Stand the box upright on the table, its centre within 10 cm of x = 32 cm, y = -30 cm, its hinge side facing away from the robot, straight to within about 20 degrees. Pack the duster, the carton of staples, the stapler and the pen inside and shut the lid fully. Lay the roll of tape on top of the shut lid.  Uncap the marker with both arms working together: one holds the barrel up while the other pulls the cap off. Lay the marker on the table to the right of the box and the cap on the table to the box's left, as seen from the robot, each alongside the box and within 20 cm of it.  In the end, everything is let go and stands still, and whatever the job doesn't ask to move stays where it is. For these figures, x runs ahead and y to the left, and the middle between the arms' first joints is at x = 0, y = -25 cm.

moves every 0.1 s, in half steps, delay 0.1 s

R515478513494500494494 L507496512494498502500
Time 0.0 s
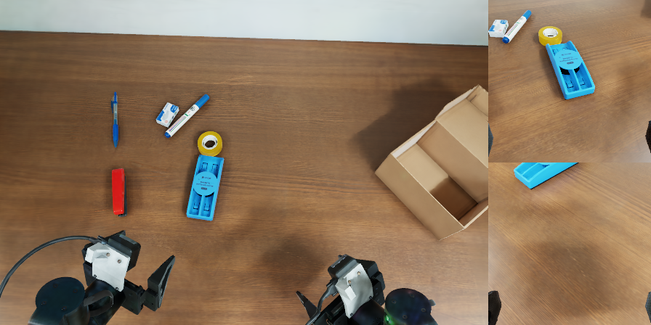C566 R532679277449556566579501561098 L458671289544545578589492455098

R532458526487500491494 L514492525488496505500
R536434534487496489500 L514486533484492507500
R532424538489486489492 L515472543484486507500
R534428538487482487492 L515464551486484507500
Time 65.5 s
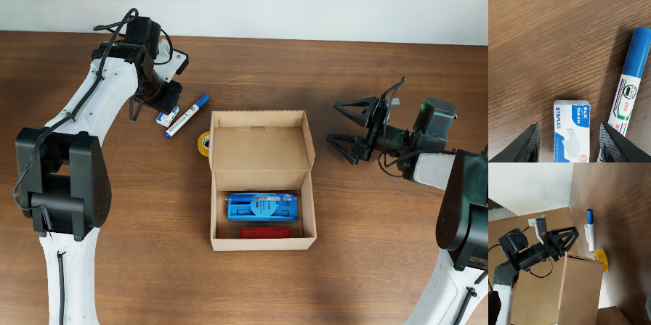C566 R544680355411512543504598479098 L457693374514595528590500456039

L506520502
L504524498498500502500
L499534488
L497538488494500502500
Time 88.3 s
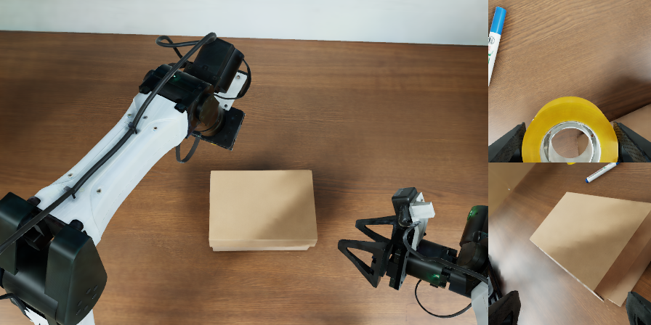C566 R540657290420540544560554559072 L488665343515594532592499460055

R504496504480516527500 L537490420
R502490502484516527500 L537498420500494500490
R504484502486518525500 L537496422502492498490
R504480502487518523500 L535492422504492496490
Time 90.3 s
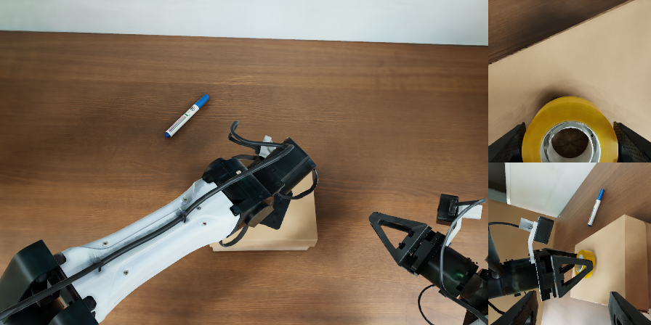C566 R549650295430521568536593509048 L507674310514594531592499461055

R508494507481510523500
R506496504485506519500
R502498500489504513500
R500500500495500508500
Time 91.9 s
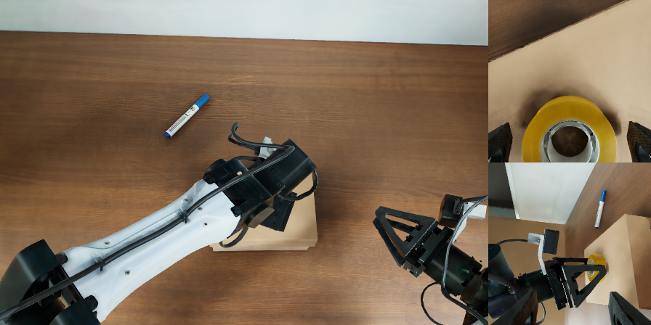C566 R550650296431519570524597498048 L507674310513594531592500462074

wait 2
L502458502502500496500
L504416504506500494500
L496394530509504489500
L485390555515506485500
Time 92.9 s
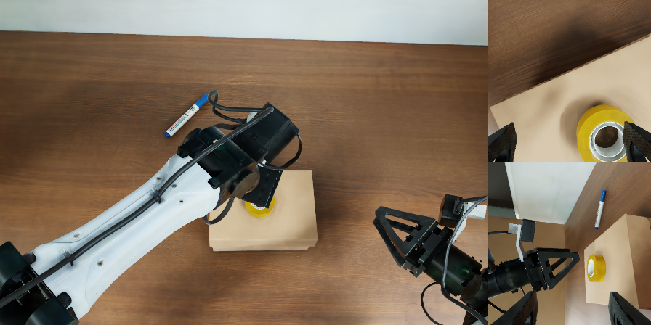C566 R550650296431519570525597498048 L500664319513594533592501461069

L471500552502516496494
L470496560504518496494
L463486576507516492500
L478478560509514491500
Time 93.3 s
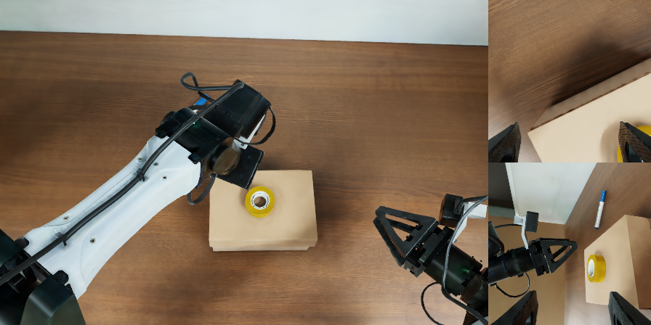C566 R550649296431519570525597499048 L494666326514594532590501457063

L478480562509516491494
L472486566509518491494
L461490579508516494500
L455492579508518494495
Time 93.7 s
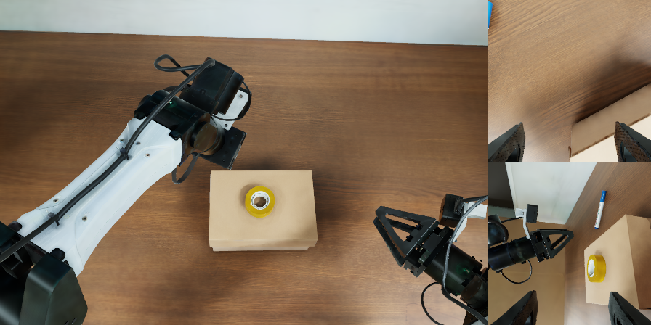C566 R550649296431519570525597499048 L487666337517592535588501453058

L457492579510520493495
L459492577509520491500
L459492579509520491494
L457494579511520491494
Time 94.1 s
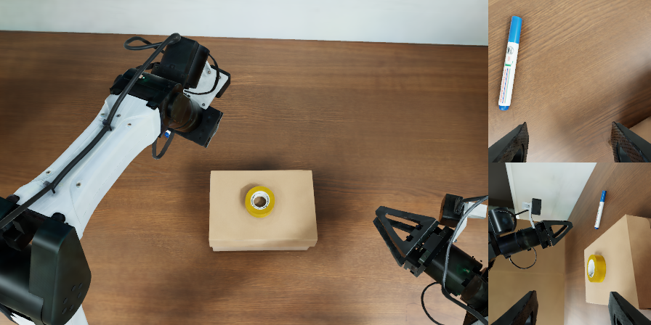C566 R550649296431519570525597499048 L478668348520592535586501449052

L459494577512520493500
L459498575512520493495
L462498570510518493495
L466500560510516493500
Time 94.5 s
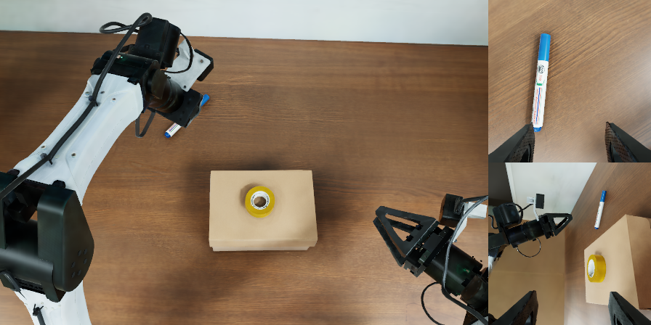C566 R550649296431519570525597499048 L470671359523591536583501444045

L473496552508514494500
L484490535508512494500
L492496525508510494500
L493502516506508494500
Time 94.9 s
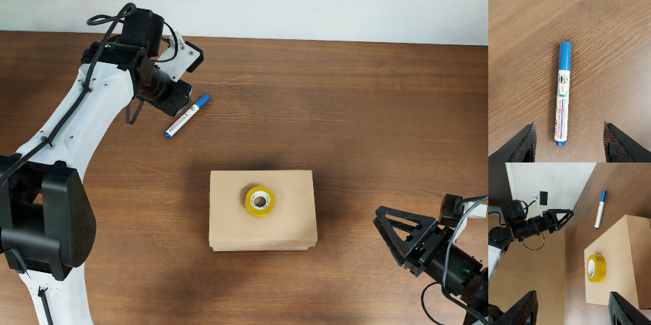C566 R550649296431519570525597499048 L466673365525590536580501440044

L493508514506506494500
L491516511502506494500
L488522505500504494500
L488526503498504496500
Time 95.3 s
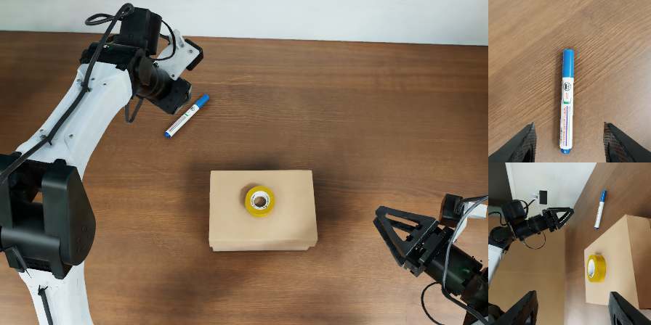C566 R550649296431519570525597499048 L466673367526589538579502439044

L488526501
L490524503
L490518501
L490514501
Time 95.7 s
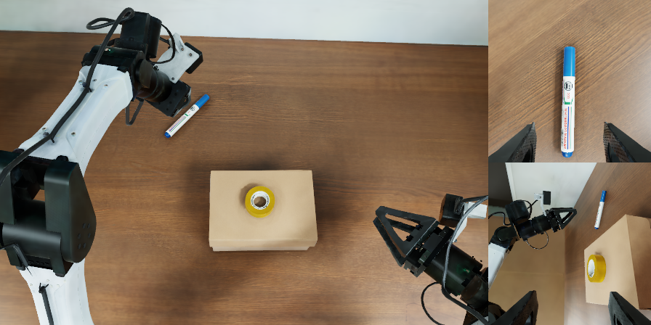C566 R550649296431519570525597499048 L466676367527589537579502438044

L490510501500504494500
L490508503500502494500
L492508500
L492508500
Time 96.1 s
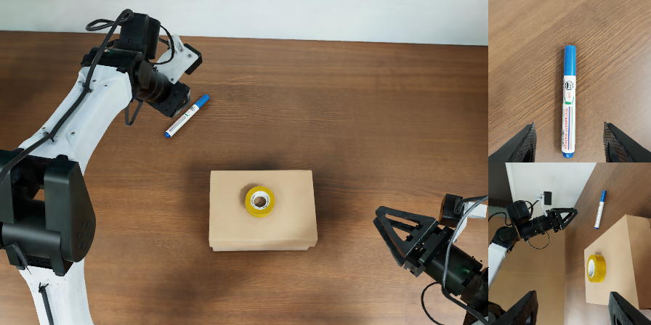C566 R550649296431519570525597499048 L465676367527589537579502438044

L494506500
L498504500
hold
hold
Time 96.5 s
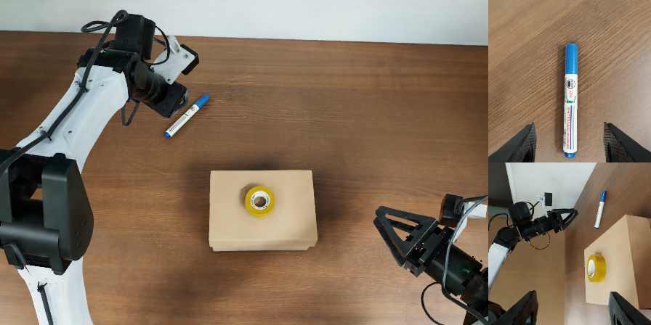C566 R550649296431519570525597499048 L464677367529589537579500438044

hold
hold
hold
L519514517502502502500
L540528534504504502500
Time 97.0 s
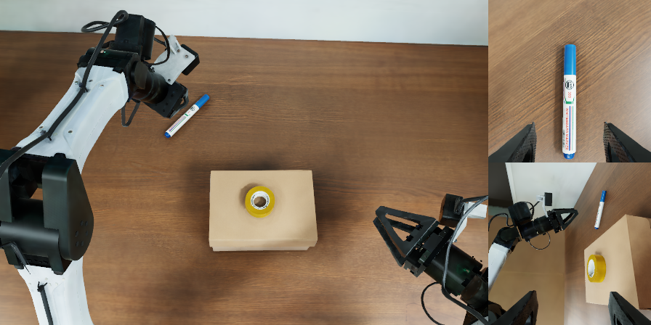C566 R550649296431519570525597499048 L465678368529588537578500438044

L542526535
L551520545506502502500
L554512557508502501500
L548510559510498501500
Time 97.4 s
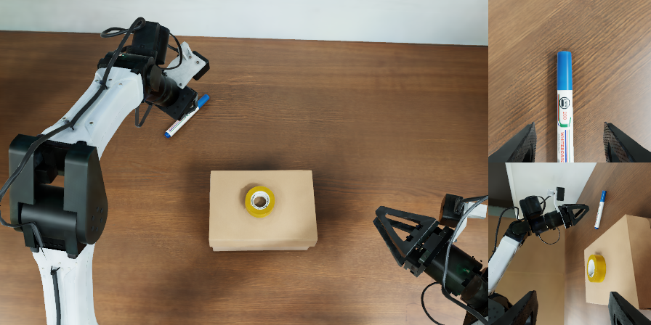C566 R550649296431519570525597499048 L470687372530589534576499435044

L543522549506498502500
L537524542506496502500
L535518542506496502500
L530512536506496502500
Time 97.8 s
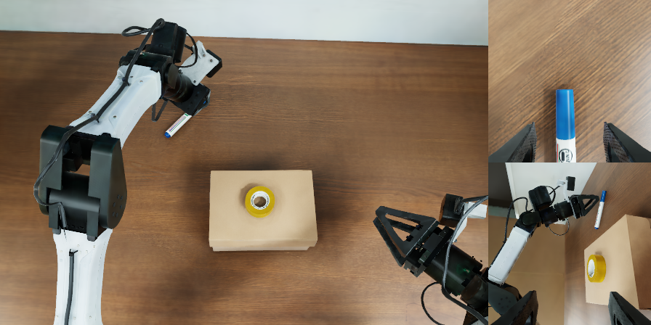C566 R550649296431519570525597499048 L475695378530589534576499435044

L524496529508496501500
L513494517506496500500
L507492518506496500500
L505498514504496500500
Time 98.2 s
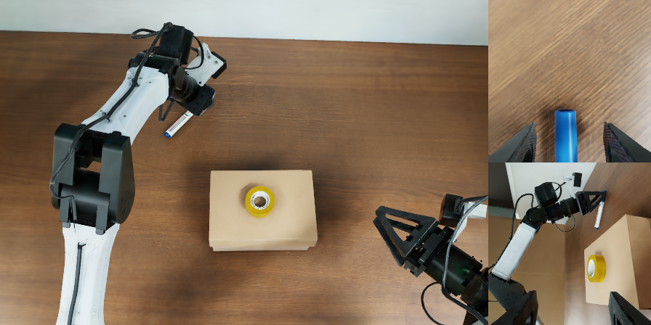C566 R550649296431519570525597499048 L477698381530589534576500435044

L503504512504494500500
L501504510504494500500
L498506506
L496514498
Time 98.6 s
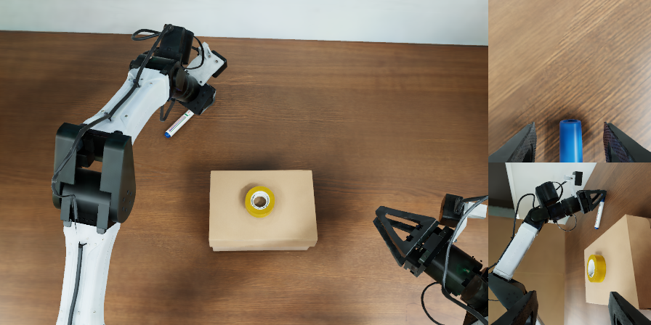C566 R550649296431519570525597499048 L477699382530588537576501435044

L498510500
L498508498
L496504500
L496502500
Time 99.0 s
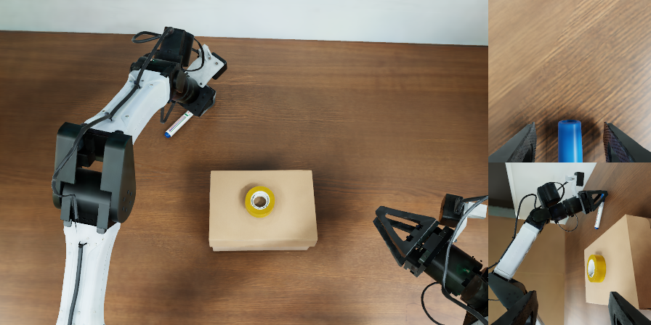C566 R550649296431519570525597499048 L477700382530588537576501435044

L498504500
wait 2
L496502500
hold
L498502500498496500460
L498502500498498500460
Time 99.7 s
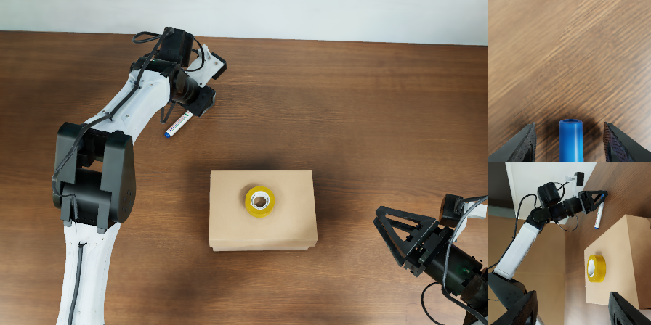C566 R550649296431519570525597499048 L477701382530588537577501436044

L500500500498500500480
L500502500498500500485
L500500500500500500485
L500500500500500500485
R480500507 L502472500
R461500514500500502500 L502440500504500500490
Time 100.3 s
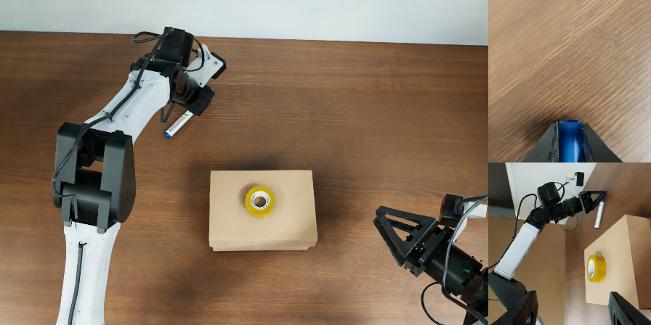C566 R551649297431518571527596501048 L476701382529589536577500437015

R439510512489502515500 L504412506510500497490
R431528512472506528500 L504386500514496497490
R433536520466510530500 L501360492518494497490
R436536528468514528500 L501338486522490495490
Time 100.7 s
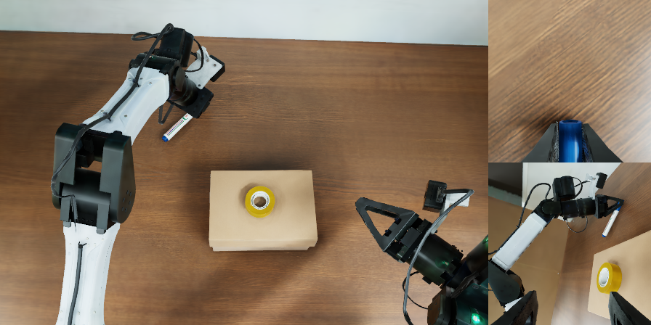C566 R540645299428513568531594515048 L475699379528591532578498438015

R458534527471518522500 L501354486520492495490
R460542533471520518500 L503372478518490495490
R452546539475518514500 L504390466514488495490
R440550542477516511500 L503390458514486495490
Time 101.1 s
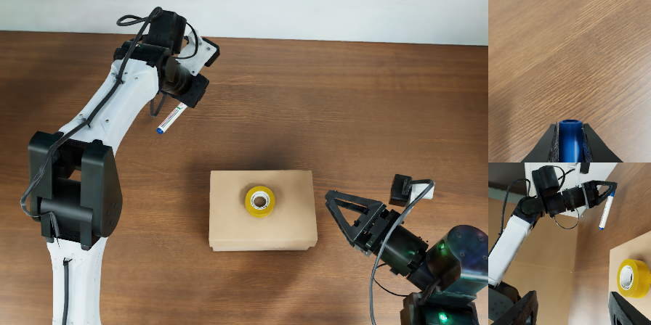C566 R529646302426510566522597510048 L474683376527589538582500443015

R466548532478518507500 L508398471516490495490
R468532534484520507500 L508392471518488495490
R456512537494518506500 L506394466516488495490
R440502540497514508500 L505388456514486495490
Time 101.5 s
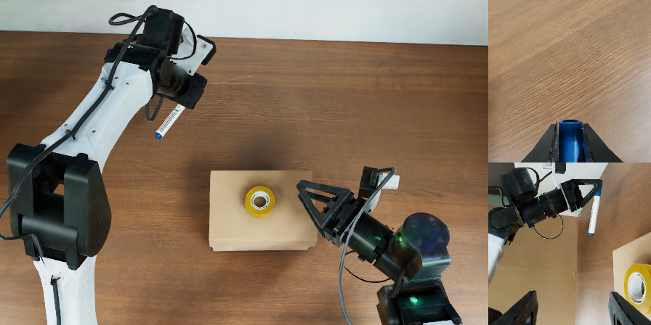C566 R519650307426512567519598503048 L473675371525588541586500448015

R460500537496516506500 L506398466516488495490
R458490541500516508495 L506394464516488495490
R448488541502514508495 L503398456514486495490
R433492542500512508500 L501394448514484495490
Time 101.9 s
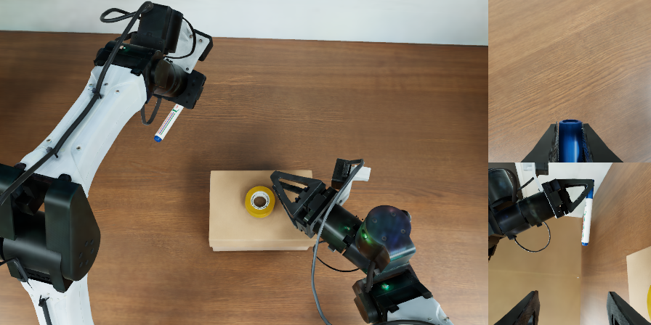C566 R509650312427510567516599503045 L473665365523587544589500454015

R456494533500514506500 L504404462516488495490
R456496533500514508500 L502422470512490495490
R448498535500514508500 L502446470506490498490
R430504536499510508500 L502456466504490498490
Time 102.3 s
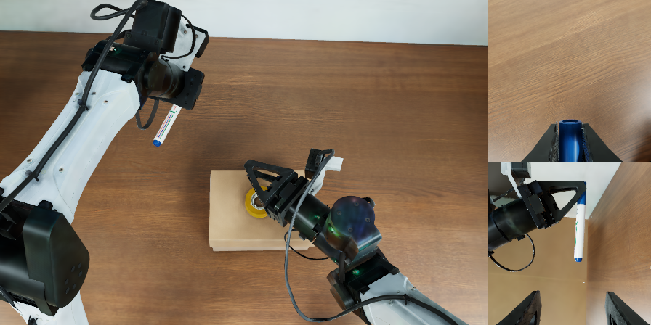C566 R499649317427507568514599505044 L473657360521586547592499461015

R434504534499510508500 L506452476508492498490
R442502532500512508500 L505448482510496497490
R454500529500512508500 L505450488512498497490
R461502522498510506500 L505450490512500497490
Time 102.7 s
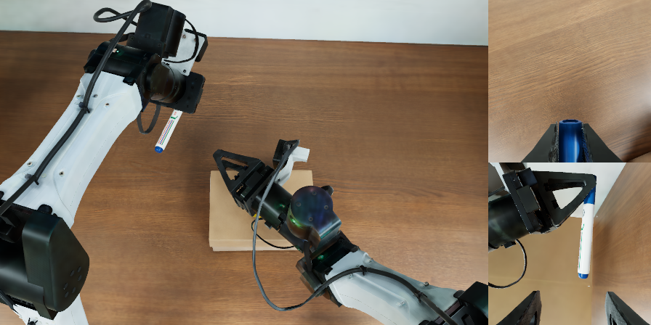C566 R486650321428505569511599505044 L472658358518588545594499465015

R471500518498508506500 L505450490512502497490
R479498513500508506500 L507450490512502497490
R480498507500508506500 L505456492512502497490
R482502505498506504500 L504472494508502500490
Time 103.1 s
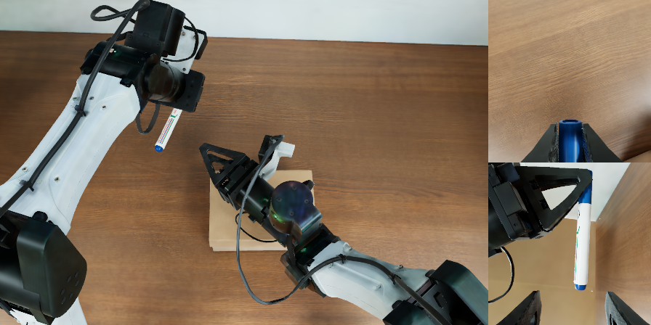C566 R482650324429503570510599505044 L473655357518587547594499465015

R482502503498506504500 L500492498
R482500503498506504500 L500506500
R480502501498504504500 L500508502
R480502501498504504500 L500504502
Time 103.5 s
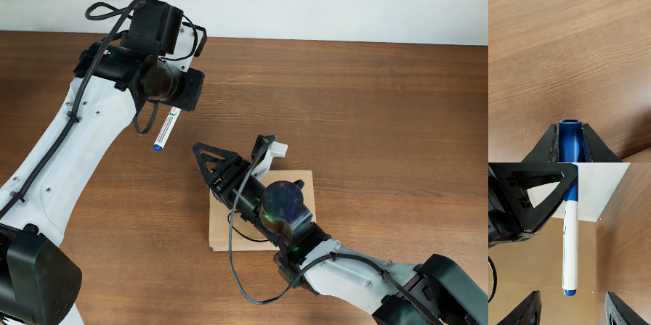C566 R479651325429503570509599505044 L473651356519585549593500464015

R488502501500504504500
R492500500500506504500
R496500500498506504500
hold
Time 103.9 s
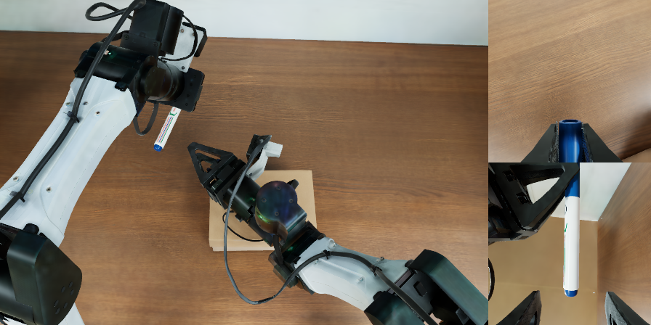C566 R477651325429503571509599505044 L473651356519585550593500464015

hold
hold
hold
hold
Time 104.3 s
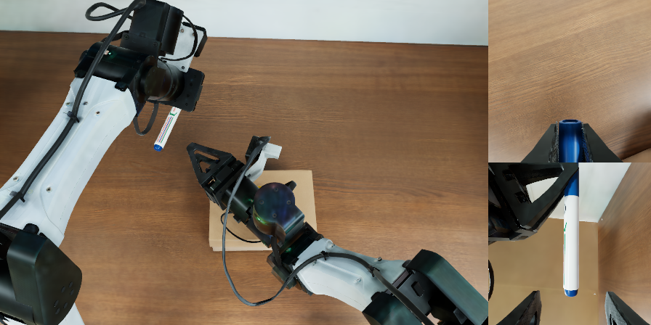C566 R477651325430502571508600505044 L473651356519585550593500464015

hold
hold
hold
R481502519
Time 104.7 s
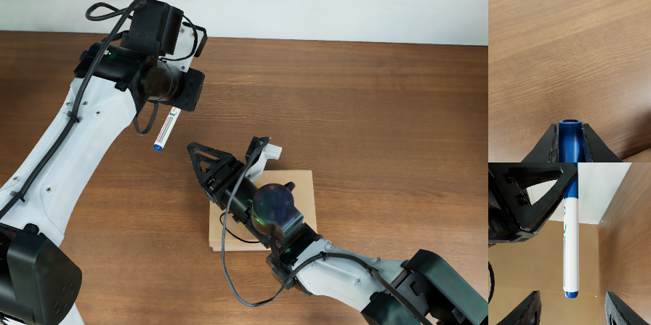C566 R477651325431502572507600504044 L473651356519585550593500464015

R466504536
R470504530
R474506526498498496493
R474506526498500496493
